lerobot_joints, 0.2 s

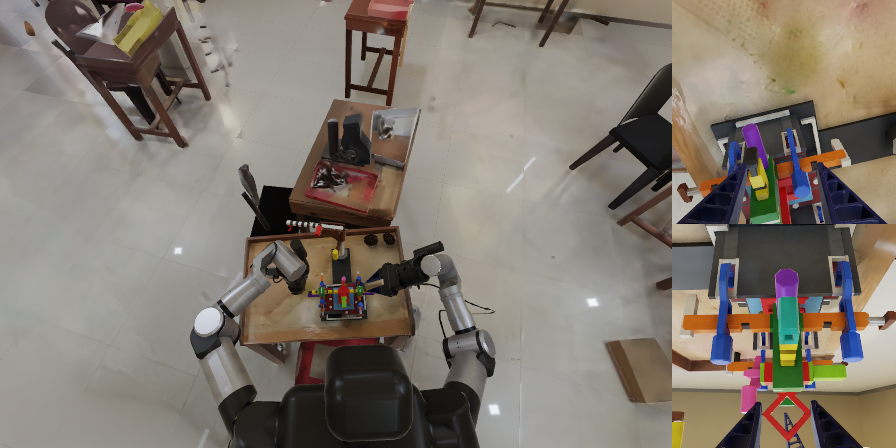R joints -45 -39 13 -75 -90 86 19, 430 -99 192, 1 70 -71, -100 1 -1, 32. L joints -77 51 -58 -83 82 85 -37, 457 143 191, 9 -6 -99, 98 -20 10, 46. Camera 51 19 1338, 50 -1 -87, -4 -100 -2
{"right_j1.pos": -45.4, "right_j2.pos": -38.9, "right_j3.pos": 13.2, "right_j4.pos": -74.6, "right_j5.pos": -90.0, "right_j6.pos": 86.4, "right_j7.pos": 18.9, "right_grip.pos": 31, "left_j1.pos": -76.6, "left_j2.pos": 51.4, "left_j3.pos": -58.0, "left_j4.pos": -83.2, "left_j5.pos": 81.7, "left_j6.pos": 84.7, "left_j7.pos": -37.2, "left_grip.pos": 45}

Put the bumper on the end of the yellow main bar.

{"right_j1.pos": -45.4, "right_j2.pos": -38.9, "right_j3.pos": 13.2, "right_j4.pos": -74.6, "right_j5.pos": -90.0, "right_j6.pos": 86.4, "right_j7.pos": 18.9, "right_grip.pos": 31, "left_j1.pos": -77.3, "left_j2.pos": 51.4, "left_j3.pos": -61.6, "left_j4.pos": -83.3, "left_j5.pos": 76.0, "left_j6.pos": 84.0, "left_j7.pos": -32.1, "left_grip.pos": 46}
